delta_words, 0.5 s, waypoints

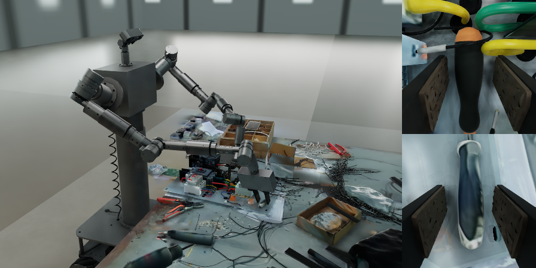R 271 828 1434, 30 93 20, 82 -15 -56, 39. L 155 832 1618, -14 94 -31, -91 0 41, 38. Camera 865, 0 34 94, 100 0 0

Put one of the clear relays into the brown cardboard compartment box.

R up 25 tipaway 0 close 1 L up 30 tipaway 0 open 1
